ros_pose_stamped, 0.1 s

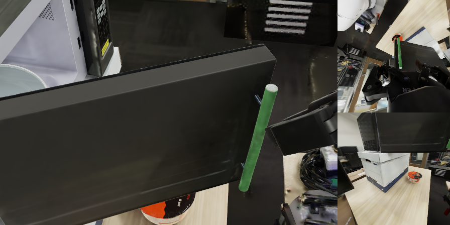R 251 85 543, 38 -44 -82, 75 66 0, 88. Camera 349 381 849, 11 -67 -73, -99 -15 0
pose: {position: {x: 0.2513, y: 0.0853, z: 0.5427}, orientation: {x: 0.394, y: 0.867, z: -0.127, w: 0.276}}
gripper: {position: 0.0876}

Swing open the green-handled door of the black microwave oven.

pose: {position: {x: 0.2501, y: 0.0873, z: 0.5439}, orientation: {x: 0.401, y: 0.864, z: -0.130, w: 0.274}}
gripper: {position: 0.0875}
